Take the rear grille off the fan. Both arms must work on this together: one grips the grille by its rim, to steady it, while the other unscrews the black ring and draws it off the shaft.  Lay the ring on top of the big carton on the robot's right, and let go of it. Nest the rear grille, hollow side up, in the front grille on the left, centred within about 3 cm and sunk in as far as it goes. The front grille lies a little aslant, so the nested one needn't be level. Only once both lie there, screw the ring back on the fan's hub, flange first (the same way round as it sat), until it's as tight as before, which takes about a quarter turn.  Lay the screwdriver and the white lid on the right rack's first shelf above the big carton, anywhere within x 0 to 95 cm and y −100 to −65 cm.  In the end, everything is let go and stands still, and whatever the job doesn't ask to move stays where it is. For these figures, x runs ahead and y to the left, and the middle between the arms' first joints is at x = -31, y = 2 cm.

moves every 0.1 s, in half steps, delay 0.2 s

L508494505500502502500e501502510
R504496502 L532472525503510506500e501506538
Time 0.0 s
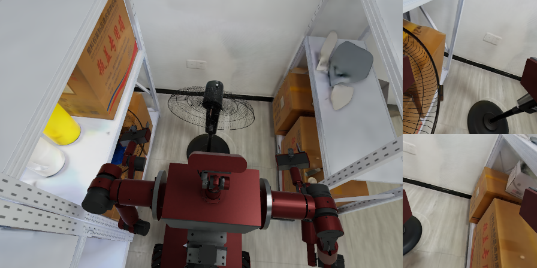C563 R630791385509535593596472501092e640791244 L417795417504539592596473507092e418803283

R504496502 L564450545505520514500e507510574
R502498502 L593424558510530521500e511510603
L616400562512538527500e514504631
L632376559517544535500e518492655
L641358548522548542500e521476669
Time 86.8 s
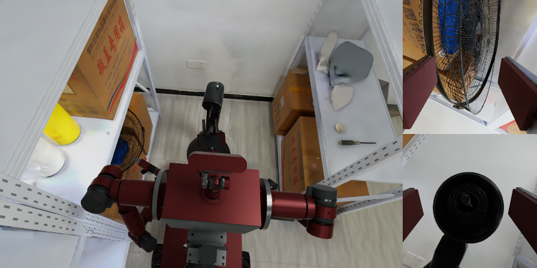C563 R517779414489442581587455480072e586798311 L412832375422533553462408501052e433799267

hold
hold
hold
hold
hold
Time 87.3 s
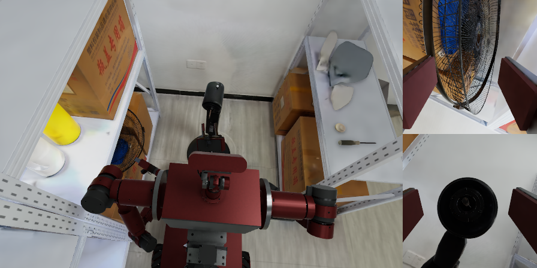C563 R518779413489442581587455480072e586799308 L412832375422533553462408501052e433799267

hold
hold
hold
hold
hold
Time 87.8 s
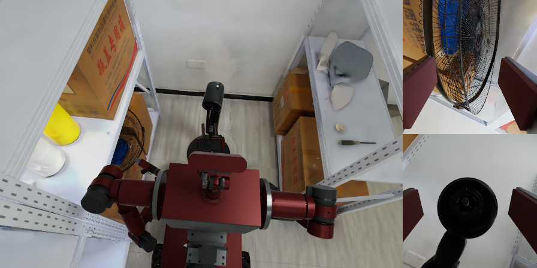C563 R518779413489442581587455480072e586799308 L412832375422533553462408501052e433799267

hold
hold
hold
hold
hold
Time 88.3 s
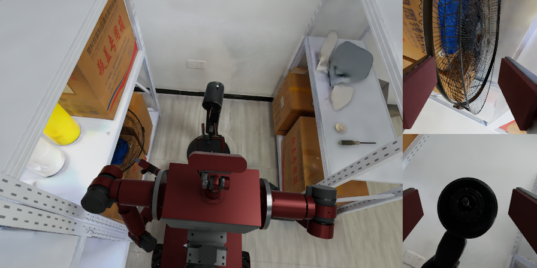C563 R518779413489442581587455480072e586799308 L412832375422533553462408501052e433799267

done
